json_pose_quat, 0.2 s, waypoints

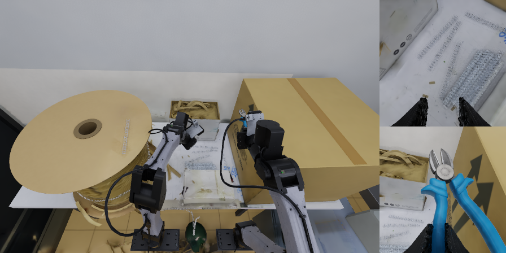R 318 -174 485, 90 -6 -42, 1 -99 17, 12. L 420 27 247, 37 -41 -83, -80 -60 -6, 29. Camera -72 57 959, 64 -2 -76, 0 -100 2
{"right": {"position": [0.318, -0.174, 0.485], "rotation": [0.068, 0.842, 0.049, 0.533], "gripper": 0.012}, "left": {"position": [0.420, 0.027, 0.247], "rotation": [0.103, 0.853, -0.436, 0.269], "gripper": 0.029}}

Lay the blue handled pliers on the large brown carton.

{"right": {"position": [0.303, -0.219, 0.515], "rotation": [0.120, 0.838, -0.024, 0.532], "gripper": 0.000}, "left": {"position": [0.442, -0.001, 0.222], "rotation": [0.114, 0.817, -0.498, 0.269], "gripper": 0.028}}
